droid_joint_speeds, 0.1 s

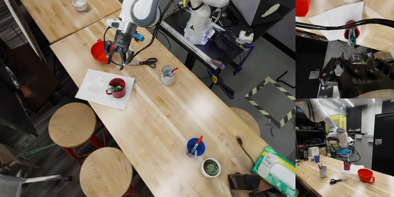R joints 14 2 -11 -131 75 169 -85, 637 6 212, 66 22 -72, -30 95 1, 70. Camera 886 531 962, -30 -34 -89, -75 66 0

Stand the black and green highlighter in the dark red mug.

done
